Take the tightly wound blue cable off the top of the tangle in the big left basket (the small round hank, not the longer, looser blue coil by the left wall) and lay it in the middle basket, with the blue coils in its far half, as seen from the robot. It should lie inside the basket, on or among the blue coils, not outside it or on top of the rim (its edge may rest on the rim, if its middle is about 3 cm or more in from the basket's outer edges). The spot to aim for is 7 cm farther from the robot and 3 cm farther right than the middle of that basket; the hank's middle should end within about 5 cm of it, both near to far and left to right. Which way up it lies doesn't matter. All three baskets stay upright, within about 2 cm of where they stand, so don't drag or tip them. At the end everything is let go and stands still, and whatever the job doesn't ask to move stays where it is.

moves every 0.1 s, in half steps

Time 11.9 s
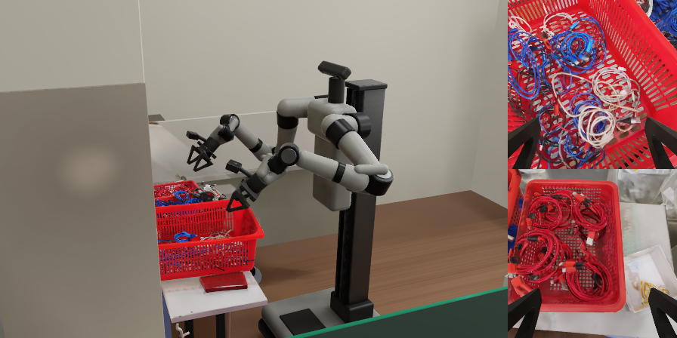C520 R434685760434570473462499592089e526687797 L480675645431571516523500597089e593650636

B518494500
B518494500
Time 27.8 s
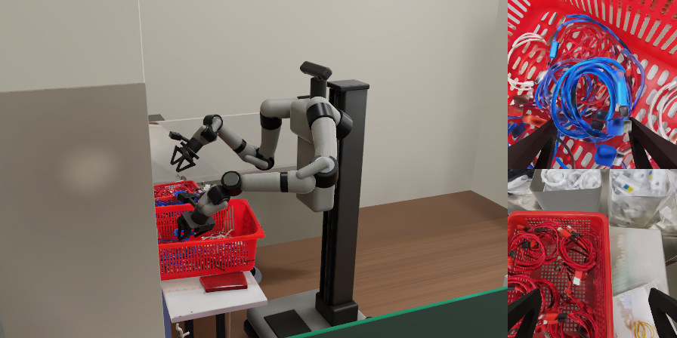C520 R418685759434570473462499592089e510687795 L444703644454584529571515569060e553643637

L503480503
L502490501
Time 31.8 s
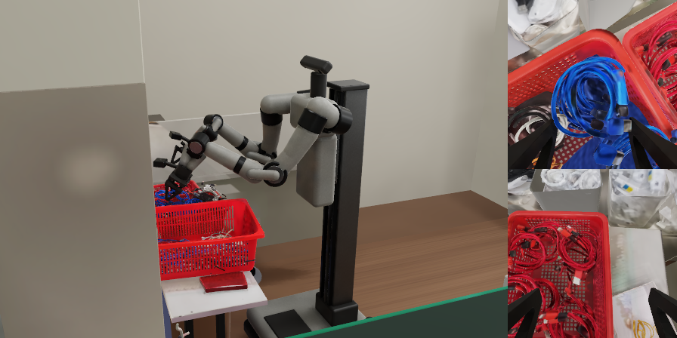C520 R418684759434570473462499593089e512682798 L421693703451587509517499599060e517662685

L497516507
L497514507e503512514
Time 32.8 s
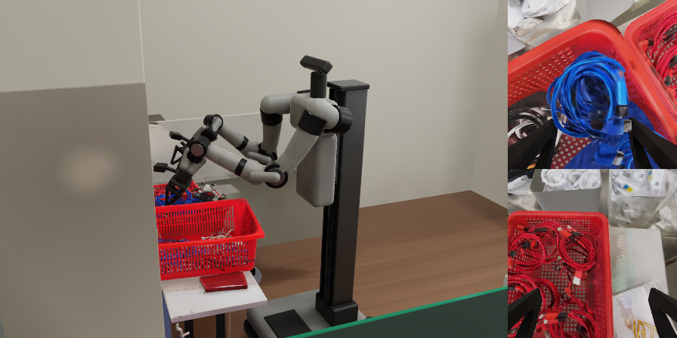C520 R418684759434570473462499593089e513682798 L421697704451587509517500599060e518664687

L498496504
L497494503
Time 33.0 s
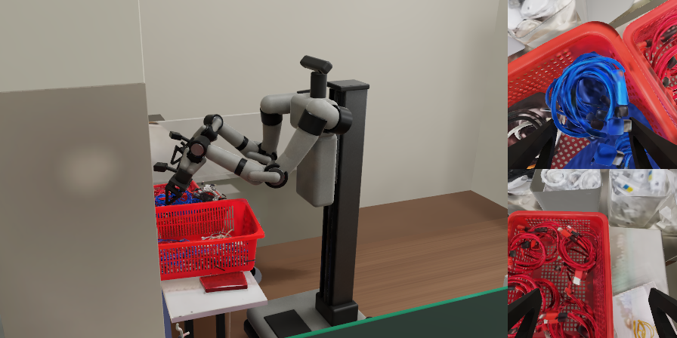C520 R418684759434570473462499593089e513682798 L421697704451587509517500599060e518664688

hold
hold
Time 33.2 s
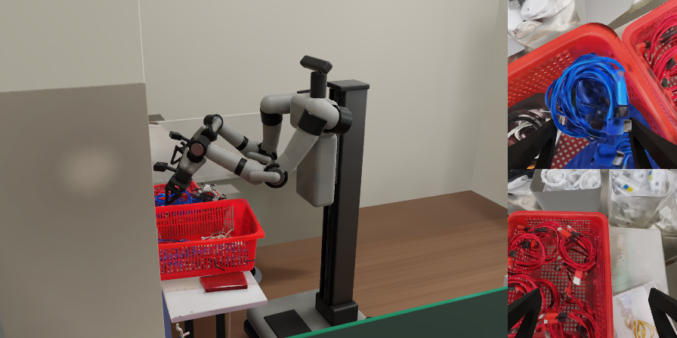C520 R418684759434570473462499593089e513682798 L421697705451587509517500599060e518664688

hold
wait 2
L500498500500500500521
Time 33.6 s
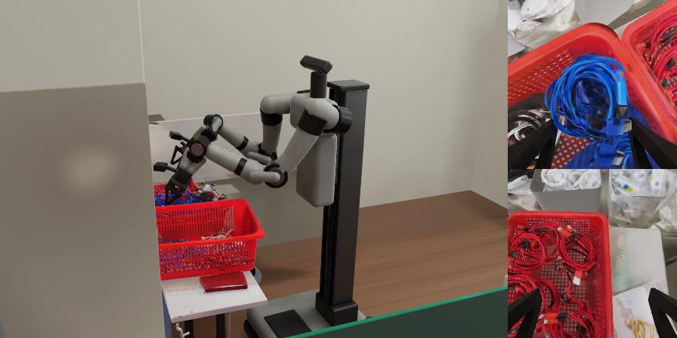C520 R418684759434570473462499593089e513682798 L421697705451587508517500599064e518664688

L500498500500500500521
L502498501502500501513
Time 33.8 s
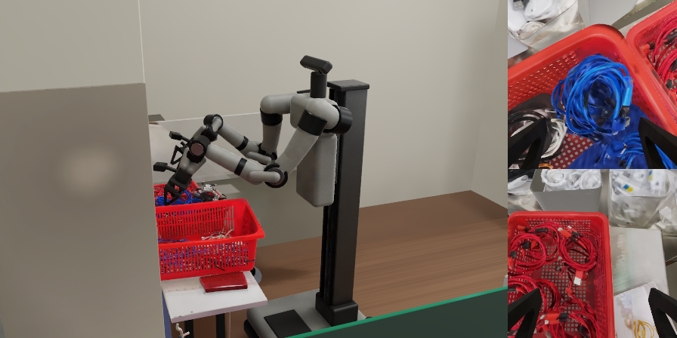C520 R418684759434570473462499593089e513682798 L420697704451587508516501599078e518664688

hold
hold
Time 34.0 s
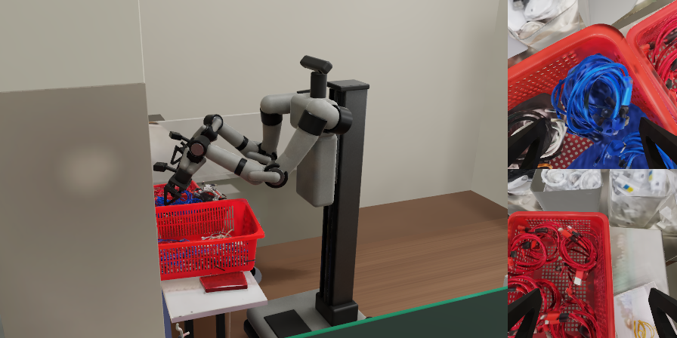C520 R418684759434570473462499593089e512682798 L420697704450587508516501599079e518664688

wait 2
L502484501
L502466501
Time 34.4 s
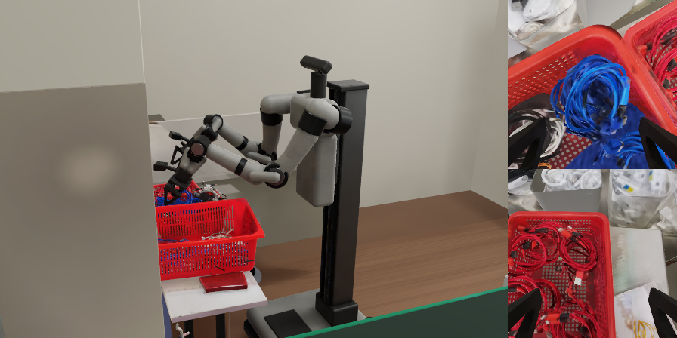C520 R418684758434570473462499592089e512682798 L421696704451587509517500599079e518664688

L503442497501500509500
L505424498502500520500
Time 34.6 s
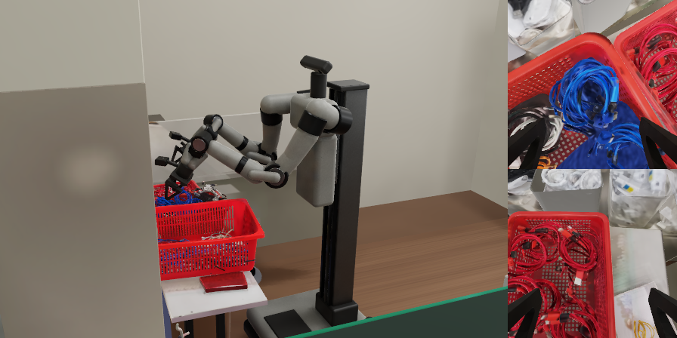C520 R418684758434570473462499592089e512682798 L421689706446584511518499598080e519665688

L513424490503498525500
L525442482500496520500
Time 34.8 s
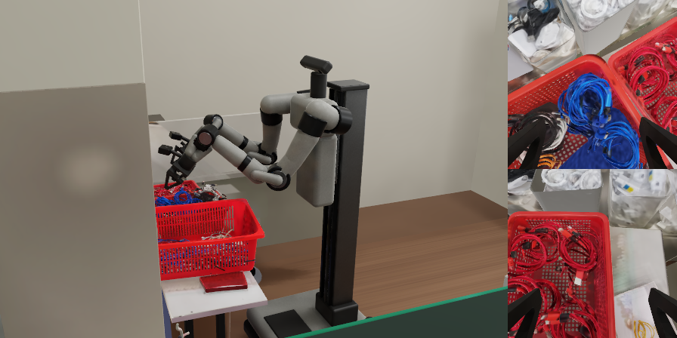C520 R418684758434570473462499592089e512682798 L422681706439578512518498598080e521667687

L518474484498496510500
L505492489
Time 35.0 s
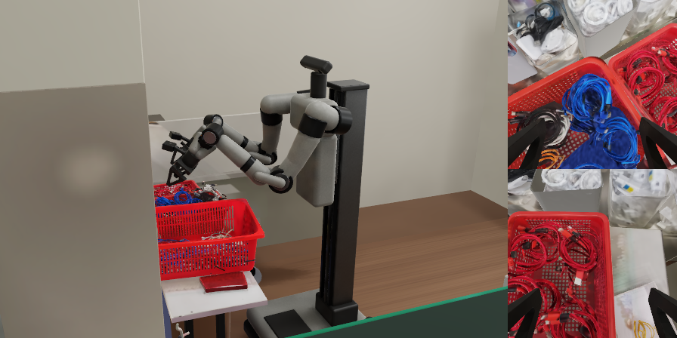C520 R418684758434570473462499592089e512682798 L424678705436576512517499598080e522669687

L501502492
L501500492
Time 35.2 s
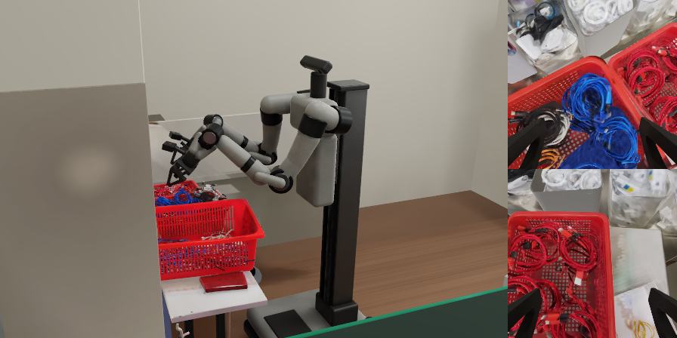C520 R418684758434570473462499592089e512682798 L424678705436576512517499598080e523669687

L501500492
L499500491
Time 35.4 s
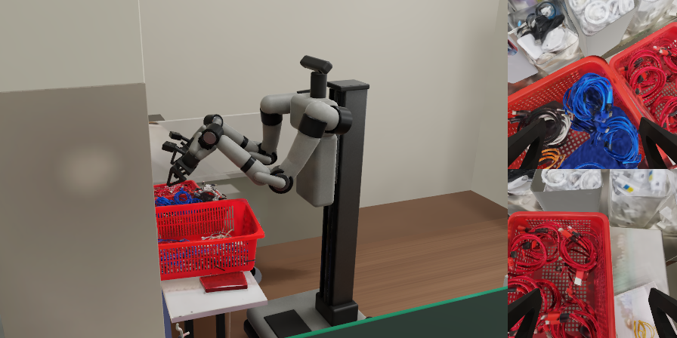C520 R418684758434570473462499592089e512682798 L424678705436576512517499599080e523669687

L500500494
L500498496
